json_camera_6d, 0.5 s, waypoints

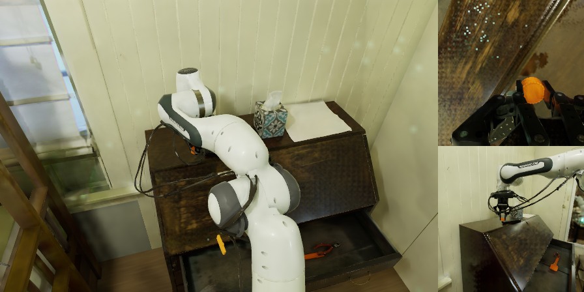R -99 15 1140, 1 76 65, -73 -44 52, 31. Camera 1074, 1 -75 -66
{"arm": {"position": [-0.099, 0.015, 1.140], "rotation": [-0.687, 0.475, -0.550, -0.727, -0.443, 0.525], "gripper": 0.031}}

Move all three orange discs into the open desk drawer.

{"arm": {"position": [-0.040, 0.110, 1.067], "rotation": [-0.539, 0.544, -0.644, -0.842, -0.350, 0.410], "gripper": 0.000}}
